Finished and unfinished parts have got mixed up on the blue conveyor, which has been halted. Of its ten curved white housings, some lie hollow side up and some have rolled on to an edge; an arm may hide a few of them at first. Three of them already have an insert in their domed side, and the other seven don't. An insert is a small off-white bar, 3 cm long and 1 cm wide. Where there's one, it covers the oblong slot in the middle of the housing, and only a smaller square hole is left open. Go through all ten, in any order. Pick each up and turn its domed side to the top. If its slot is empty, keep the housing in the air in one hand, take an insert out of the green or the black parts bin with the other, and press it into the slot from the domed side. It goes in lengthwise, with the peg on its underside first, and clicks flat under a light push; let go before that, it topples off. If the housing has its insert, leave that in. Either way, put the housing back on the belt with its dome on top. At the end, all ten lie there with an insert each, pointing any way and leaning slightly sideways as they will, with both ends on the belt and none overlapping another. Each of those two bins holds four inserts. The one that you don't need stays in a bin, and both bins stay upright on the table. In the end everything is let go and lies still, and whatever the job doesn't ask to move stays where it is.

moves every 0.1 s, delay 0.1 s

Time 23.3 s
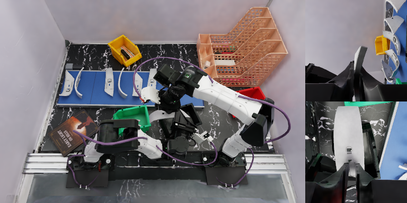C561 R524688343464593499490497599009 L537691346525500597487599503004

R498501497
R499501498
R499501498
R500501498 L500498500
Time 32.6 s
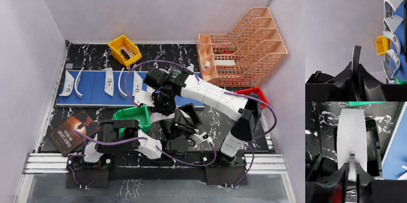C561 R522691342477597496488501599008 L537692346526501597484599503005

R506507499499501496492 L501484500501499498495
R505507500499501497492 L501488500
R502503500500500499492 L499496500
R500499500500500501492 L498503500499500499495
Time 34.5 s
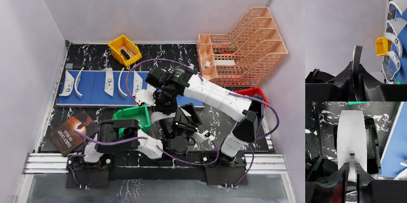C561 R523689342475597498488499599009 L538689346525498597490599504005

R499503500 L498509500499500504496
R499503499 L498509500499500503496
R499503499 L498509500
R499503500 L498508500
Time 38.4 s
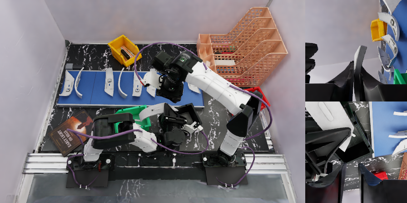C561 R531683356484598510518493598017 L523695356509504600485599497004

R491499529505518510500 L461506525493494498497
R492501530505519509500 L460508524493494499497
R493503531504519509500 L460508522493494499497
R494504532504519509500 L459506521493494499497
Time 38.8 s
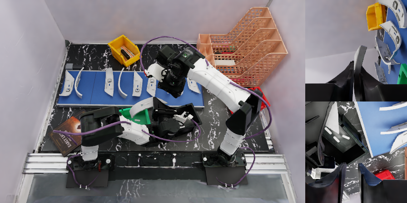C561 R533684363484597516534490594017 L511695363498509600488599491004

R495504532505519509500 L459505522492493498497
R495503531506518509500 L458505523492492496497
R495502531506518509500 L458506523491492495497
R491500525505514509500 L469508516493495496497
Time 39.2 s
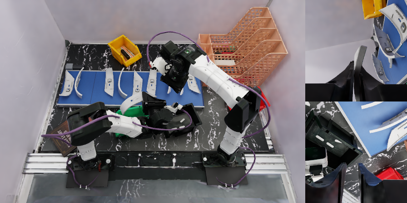C561 R536686370487597522549487586017 L498694371487513598491599486004

R492501527505515509504 L469509515492495496497
R493501528506515509505 L468509516491494495497
R495502532507517509500 L461507521490491493497
R494500527506514509500 L470504516492493494497
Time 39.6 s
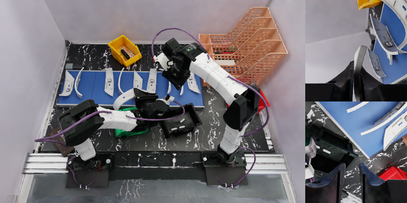C561 R539688376489596527561485578021 L487695376479519596496598479004

R494501528506515509500 L473501516493493492497
R495502529507516509500 L474499518492493490497
R496503532507517509500 L470497521492491488497
R500504536508519509500 L463494524492487486497
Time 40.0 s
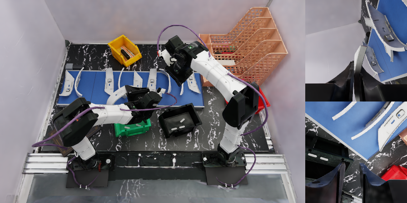C561 R541690382492595531571483568022 L477696382470527592502596473004

R500504539509521509500 L464495522491487485497
R498502536509519509500 L470497517491489487497
R499503538510520510500 L468500516490488487497
R500503541510521510500 L466502515490487486497
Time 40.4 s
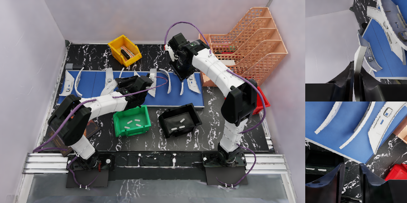C561 R546693390498593536582481554022 L465694389460536584517593469004

R499501537510518510500 L472503512491489488497
R500504539510519509500 L469507513490487487497
R499504541512519510500 L469512513488487486497
R496501535511515509500 L475513511489489488497
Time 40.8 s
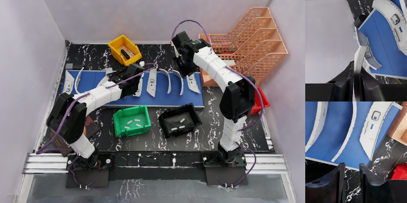C561 R550697397503592539590481538022 L455692395453544576531589467004

R496504534511514509500 L471513511490487487497
R495506531510512509500 L472516511490486486497
R493505527509509508500 L478515509491489487497
R491504523508507508500 L477516509492488487497
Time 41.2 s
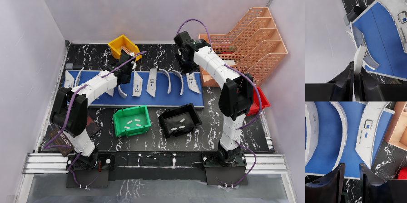C561 R552700403507590543595481526022 L446694400448554565544583466004

R490501519507504507500 L483517505493490486497
R488499517507503507500 L484517508493490485497
R489499517507503507500 L480518509494489484497
R489499516506502507500 L475522510494487484497
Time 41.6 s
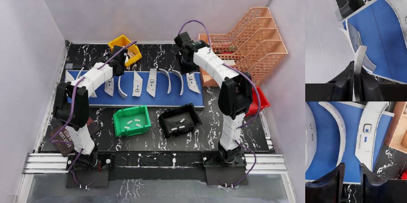C561 R552703405507589544596481522022 L439697404447563557556577468004

R489497514506502506500 L472526512493485483497
R489495514506502506500 L476524511494487485497
R490495514506502506500 L479529509493488486497
R489495513505502507500 L482534506492490487497
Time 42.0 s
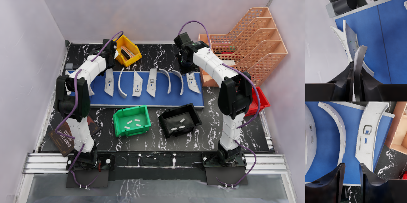C561 R552703405508589545596481522022 L430702408447570547567569474004

R490495512505501506500 L489539505492492489497
R492496509503500505500 L493540502491494492497
R494495506502500504500 L499533498492496494497
R496496503501499503500 L503526499494498495497
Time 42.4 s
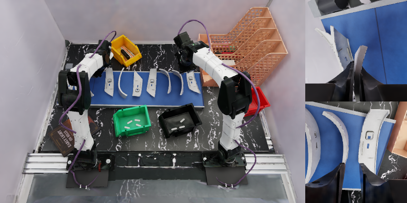C561 R551703408506588548597483519022 L424713410448577538574563475004

R497496502 L502519500496498495497
R498495502 L502516500497498496497
R499496501 L502515501497498496497
R500497500 L501514501498498496497
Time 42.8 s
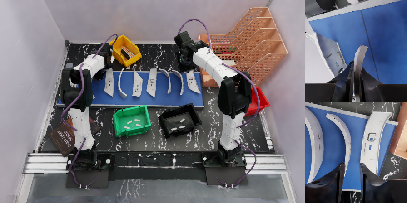C561 R550703409503587549597486519022 L425720410448579532574560471004

L501513502499498496497
L501511502499498496497
L501510501499498496497
L501509500499498496497
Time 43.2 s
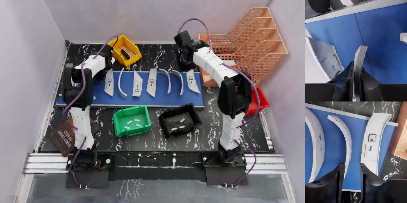C561 R549702409503587549597486519022 L425723410448580531574560470004

L501507500499498496497
L501505500500498496497
L500503500499499498497
L500501500499500501497
L500501500498499500514
L500501500498499500514
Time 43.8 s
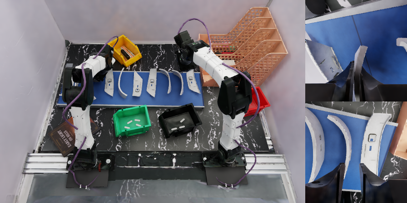C561 R549702409503587549597486519022 L425724410449580531574560470004

L499501499498499500512
L499501498
L499501498
L500501498
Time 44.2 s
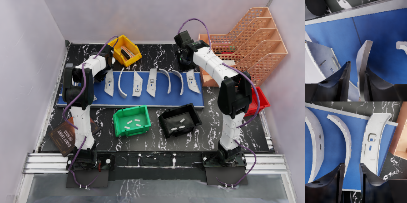C561 R550702409503587549597486520022 L425724411449580531574560470016

L500501498
L500501497
L500500498
hold
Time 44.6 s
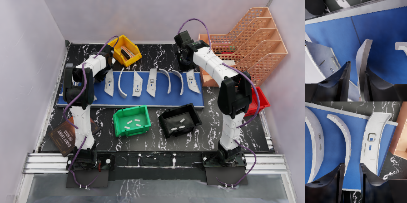C561 R550702409503587548597486520022 L425724410448580529574559468016

hold
hold
hold
R498504503 L504498501502499500500
R495509506 L508496501503499501500
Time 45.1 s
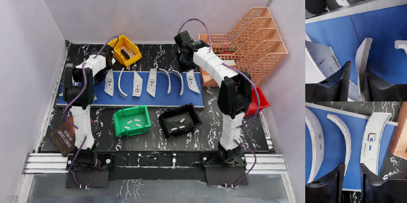C561 R550702409503587548597486520022 L425724410448581529574559468016

R492521511501500499505 L513492502503498502500
R489533516501500499505 L517487502502498503500
R492543516 L523483502
R497548513500499500500 L525482499
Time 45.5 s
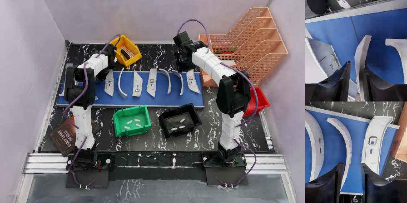C561 R549706411503587549597486520026 L429721411447579531574561471016

R501543508 L523479495498500498500
R501535509 L520476493497500494500
R498525509 L503471492497499492500
R497519508502500501500 L491467491497499490500
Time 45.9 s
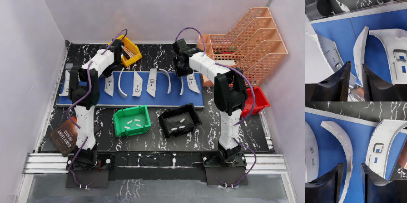C561 R549717411504588548597485521026 L437714413448579533574561471016

R497516505 L481468490497498490500
R497514503 L471466489499498486504
R498514501 L467463489502498482500
R498513501 L473466490504500482500
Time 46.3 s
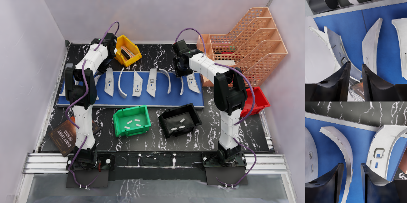C561 R549718413503587549597485520026 L430709411453584527580554474018

R498513501 L472468492506501480500
R498513500 L473474494507502478500
R499512500 L479480495506503480500
R499508499 L479482496506503480500
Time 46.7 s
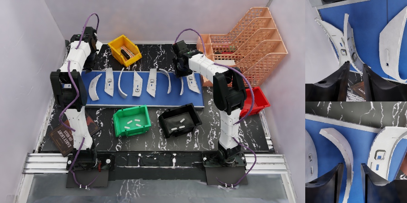C561 R549720413503587549597485520026 L418703409465590528589541481020

R499502501 L484482497507504482500
R499498501 L489482498508505483500
R499498501 L491481498508505485500
L494483500508505487505
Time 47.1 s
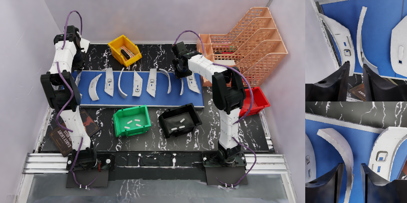C561 R549722413504587548597485520026 L410702407477593528595528485020

L497485502508505489505
L499487502508505490500
L498488503508504491500
L499487503507504493500
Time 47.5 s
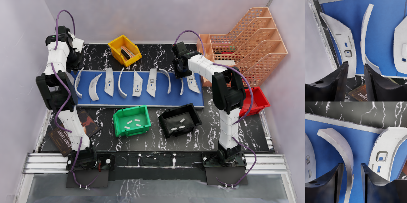C561 R549722413503587549597485520026 L407702407484594530597521485024

L501490504507504494500
L503492505507505496500
L503493506507505496500
L503494505507504497500
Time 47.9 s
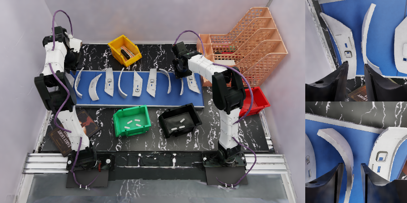C561 R549722413503587549597485520026 L406702407487594531597518486024

L503494503506504497500
L503494502505504497500
L503491502505504497500
L503491502505504497500
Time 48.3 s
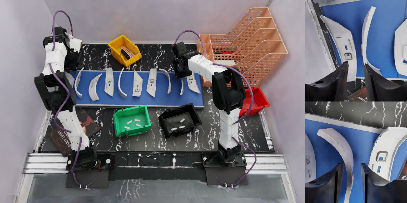C561 R549722413503587549597485520026 L406703407488594532597518486024

L503491502505504497500
L503491501505503497500
L502492501504502498500
L502495501
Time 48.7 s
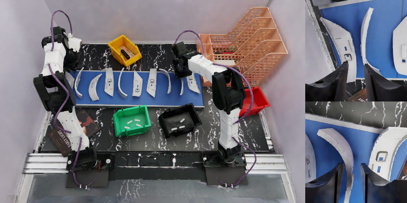C561 R549722413503587549597485520026 L406702408491593535597516484024

hold
L501503500
L500504499
L500504499
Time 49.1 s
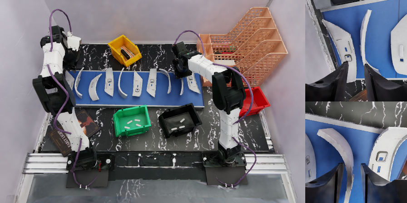C561 R549722413503587549597485520026 L406700408492592538597515483024

L500503499
L500503499
L500502500
L499502500
L500502500
L499502500
R500499500500501500474 L502507503499499501500
R500500500500501500474 L505511506499498502500
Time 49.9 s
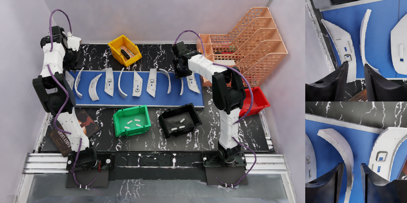C561 R549722413503587549597485520026 L407700408492592537597515483024

R500500500500501500484 L506523510499498502500
L506534513498497502500
L503544513498498502500
L499547512
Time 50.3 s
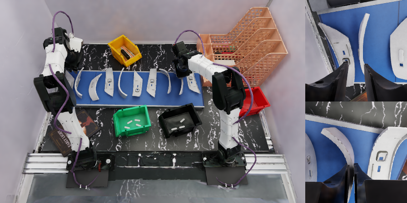C561 R549721413504587549597485519004 L408705410491592537597516484024

R501496500 L494541508
R501491500 L492532508501499501500
R502477501 L495521509
R503466501501500499497 L497516508502500499500
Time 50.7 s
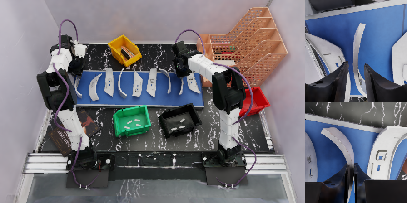C561 R549720413504588548597485519004 L408716411491593535597516483024

R503456498502502497497 L498513506
R503451494503503495497 L498511503
R504453490503503495497 L499511501
R506453486505505492497 L499511500
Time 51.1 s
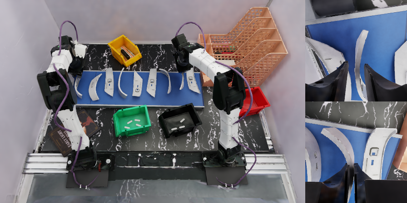C561 R549710415506587550597483517004 L408717412491592538597517484024

R505453483506505489497 L500510500
R505460482509507484497 L500510500
R507468483511509481497 L500509500
R509486484512510480497 L500506500
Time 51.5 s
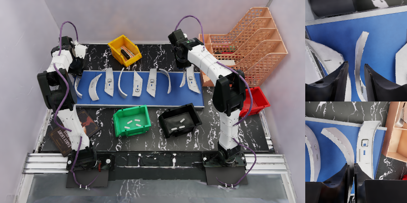C561 R549700412517583554595472512004 L407719412491592537597516484024

R510498488513511480497 L500502500
R511515491511510482497
R509526496510509484497
R505532501507507488497
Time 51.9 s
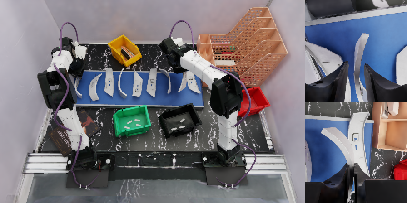C561 R550701408535574558589455502004 L407720412492593536597515484024

R503534504504505491497
R501534503501503493497
R502532501499502493497
R501526499499501494497
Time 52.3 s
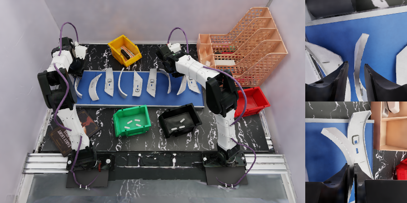C561 R551709409543569558586449497004 L407720412492593536597515484024

R501523499499500495497
R501521498498500495497
R501520497498500495497
R501520497498500495497
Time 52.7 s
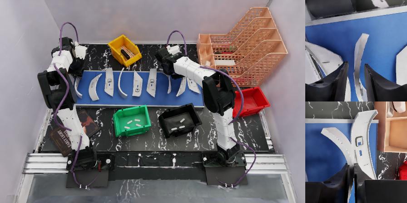C561 R551714409544569557585448497004 L407720412492593536597515484024

R501517497499500495497
R501514497499500496497
R501512497499500496497
R501511497499500496497
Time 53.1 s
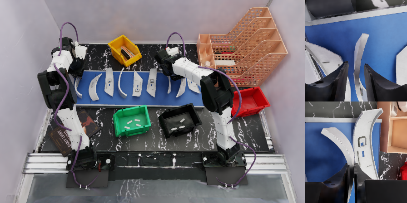C561 R551716410545570556585447498004 L407720412492593536597515484024

R501510496499500496497
R502510497498499497497
R502510497497498498497
R502510497497498498514
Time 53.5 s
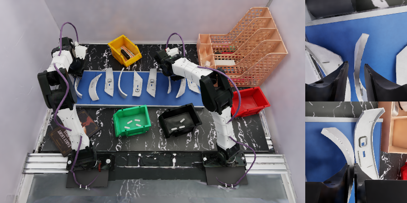C561 R551717410546570555584446498004 L407720412492593536597515484024

R502510497497498498514
R502510496497498498512
R502510496497498498500
R502510496497498498500
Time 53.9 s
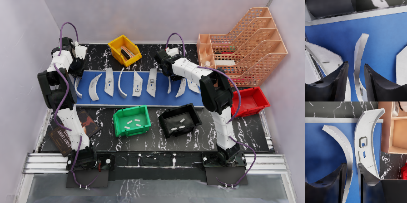C561 R551717410545570555584447498016 L407720412492593536597515484024

R502508497497499498500
R500505498
R500503499
hold
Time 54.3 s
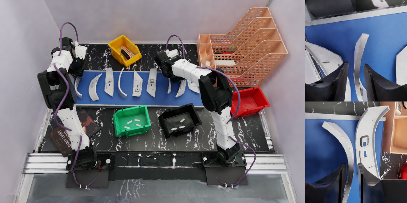C561 R552720409546570554583445501016 L407720412492593536597515484024

hold
R500498499
R500498499
R500498499
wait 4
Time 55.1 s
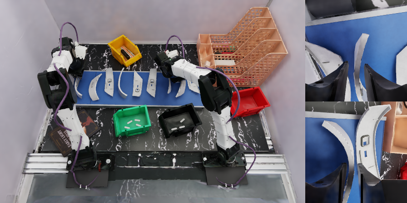C561 R552720409546571554583444501016 L407720412492593536597515484024

R499498501
R499498501
R499498501
R494497500502500501500 L500500500500500500475
R490496500503501501500 L500500500500500500475
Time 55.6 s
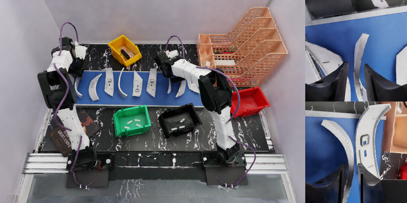C561 R552720408547571553583444501016 L407720412492593536597515484020

R485493500504501500500 L500500500500500500485
R481490500504501499500
R478487500503502499500
R479487498502502497500
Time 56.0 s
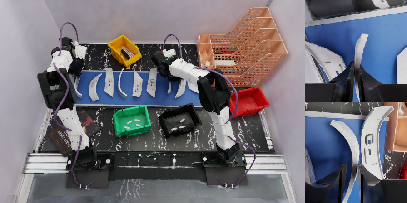C561 R546718408544570555584446501016 L407720412491593537597516483003

R485480494502504498500 L501495499
R492475489502505498500 L501490499
R502471480501509501500 L500477499500500502497
R509469474501511504500 L498464500500500503497
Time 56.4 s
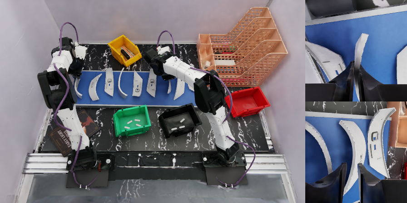C561 R539712407544571556585448499016 L407720412492593535597515483003

R513473467502515507500 L499450501500501507497
R512471462505517511500 L500442500501502510497
R509474465506515511500 L501451497500502510497
R507483461506517512500 L503456491498503515497
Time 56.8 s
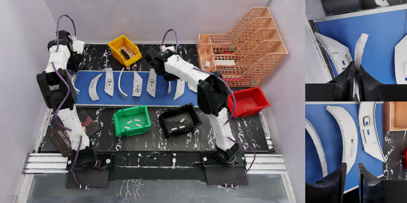C561 R542708401547572551586450490016 L407711413490593536597517484003

R506491460506520513500 L503457490498503519497
R508499454506523513500 L502463491499503523497
R507500452507524514500 L501468494501502524497
R507499452508525515500 L498475496502501527497
